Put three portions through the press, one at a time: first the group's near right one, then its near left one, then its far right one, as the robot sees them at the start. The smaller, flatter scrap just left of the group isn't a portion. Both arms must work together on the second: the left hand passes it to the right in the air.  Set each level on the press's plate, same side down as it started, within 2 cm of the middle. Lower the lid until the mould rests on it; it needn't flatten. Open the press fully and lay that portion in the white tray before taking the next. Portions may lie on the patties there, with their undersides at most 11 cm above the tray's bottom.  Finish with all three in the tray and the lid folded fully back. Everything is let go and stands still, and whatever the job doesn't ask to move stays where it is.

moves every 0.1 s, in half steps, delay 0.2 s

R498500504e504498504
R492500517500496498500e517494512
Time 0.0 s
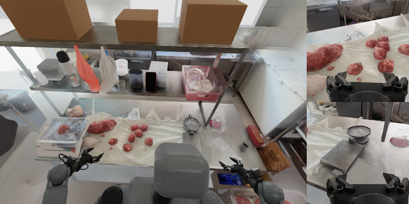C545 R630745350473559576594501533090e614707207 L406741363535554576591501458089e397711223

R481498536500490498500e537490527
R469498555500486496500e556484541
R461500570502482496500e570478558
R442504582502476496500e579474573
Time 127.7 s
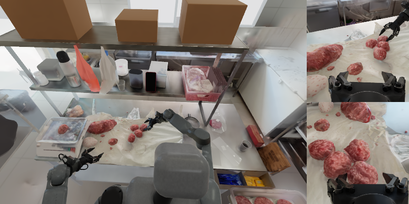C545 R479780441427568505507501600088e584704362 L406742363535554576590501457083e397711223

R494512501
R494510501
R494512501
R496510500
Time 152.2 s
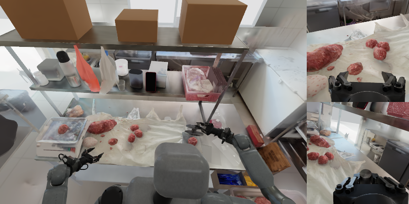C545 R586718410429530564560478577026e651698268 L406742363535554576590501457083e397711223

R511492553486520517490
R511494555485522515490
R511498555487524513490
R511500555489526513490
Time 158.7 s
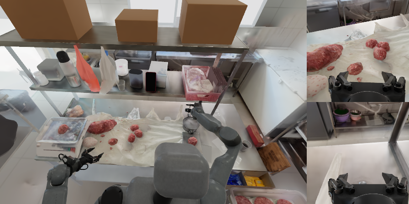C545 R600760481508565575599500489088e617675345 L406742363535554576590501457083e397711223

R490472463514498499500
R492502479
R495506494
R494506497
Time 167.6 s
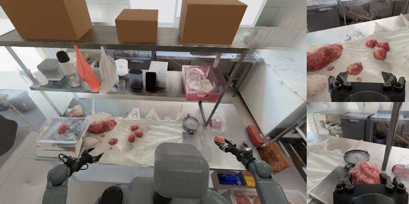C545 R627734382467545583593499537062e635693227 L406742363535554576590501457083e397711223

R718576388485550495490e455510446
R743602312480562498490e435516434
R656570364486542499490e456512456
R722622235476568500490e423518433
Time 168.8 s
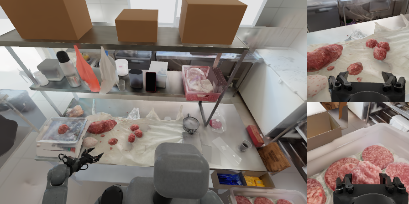C545 R718792259546577544576491436062e602701199 L406742363535554576590501457083e397711223

R497514470498506502490
R501502494
hold
hold
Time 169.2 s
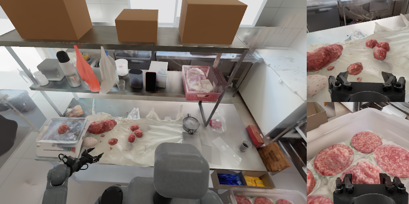C545 R717795255547578542575491434062e599702198 L406742363535554576590501457083e397711223

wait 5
R500522500
R500538500
R496546500
R498526502
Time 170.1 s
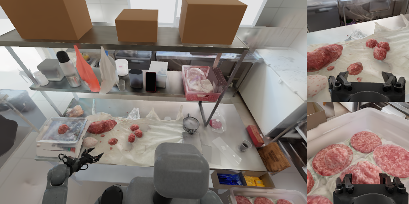C545 R717797254547578542575490434062e599703198 L406742363535554576590501457083e397711223

R500522500e508498503
R502522500e511498505
R498524498
R498518500
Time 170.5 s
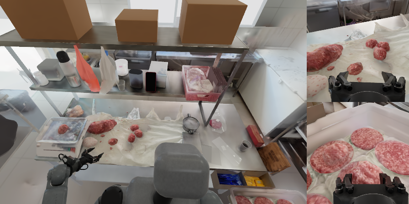C545 R717803254547578542575491434062e600706199 L406742363535554576590501457083e397711223

R498516502
R500514502
R500514500
R500512500
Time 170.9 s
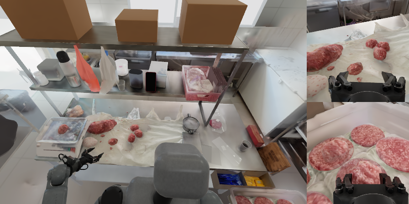C545 R717806254547578542574491434062e601707199 L406742363535554576590501457083e397711223

R498514500
R498512500
R498510500
R498508500
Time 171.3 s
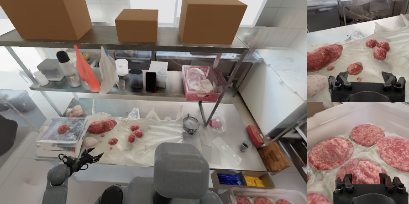C545 R718807254547577542574491434062e601708200 L406742363535554576590501457083e397711223

R498506498
R496506498
R496506498
R496506498
R496506498
R498504500
R498504500
hold
R498502498498500500529
R498502498498500500529
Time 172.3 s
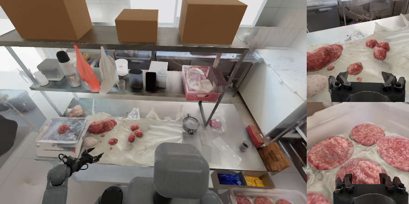C545 R718807255547577542575490434062e601708200 L406742363535554576590501457083e397711223

R500500502500500500521
R504494502502500498506
R502494502
R502496500
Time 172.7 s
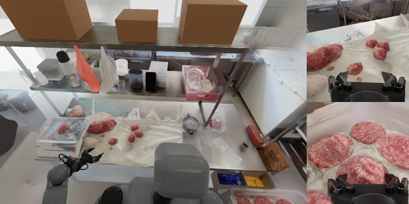C545 R717808254547578541575490434088e601708200 L406742363535554576590501457083e397711223

hold
R502460502
R500422504
R503400506
R501402506
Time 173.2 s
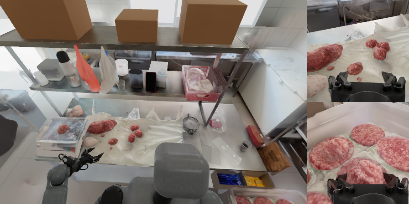C545 R717803255547578542574491434088e601705199 L406742363535554576590501457083e397711223

R501402510e497428494
R501402512e500422498
R503406510
R504406516
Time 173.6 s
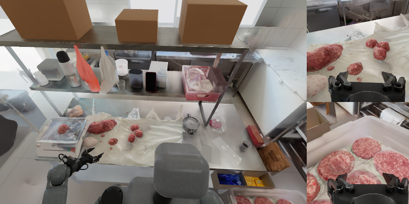C545 R717781257547577542574491434088e599692197 L406742363535554576590501457083e397711223

R502404522e503420508
R502404524e503408514
R501446508
R500484502
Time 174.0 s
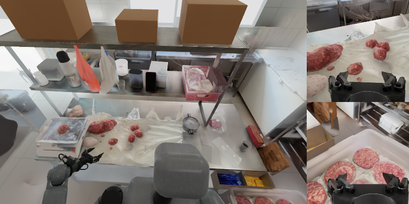C545 R717765261547577543574492433088e599681198 L406742363535554576590501457083e397711223

hold
hold
hold
hold
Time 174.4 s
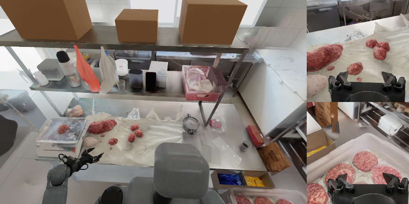C545 R718760262548577542574490434088e599675199 L406742363535554576590501457083e397711223

hold
hold
hold
hold
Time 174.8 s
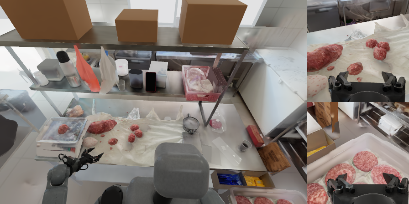C545 R718760262547577542574490434088e599675199 L406742363535554576590501457083e397711223

hold
hold
hold
hold
